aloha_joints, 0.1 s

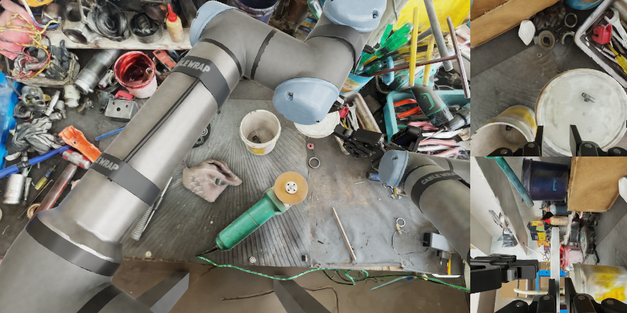R joints -98 -117 -115 -129 203 -90, 551 -267 145, 51 86 0, -1 0 -100, 13. L joints -118 -128 -60 -82 88 -1, 592 -178 186, -1 -4 -100, -46 -89 4, 29. Camera 305 -19 793, 26 1 -97, 3 -100 0
[-2.063, -2.225, -1.053, -1.424, 1.534, -0.021, 0.33, -1.710, -2.035, -2.001, -2.247, 3.541, -1.571, 0.15]

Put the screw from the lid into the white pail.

[-2.105, -2.326, -0.858, -1.527, 1.533, 0.387, 0.33, -1.710, -2.035, -2.001, -2.247, 3.541, -1.571, 0.00]
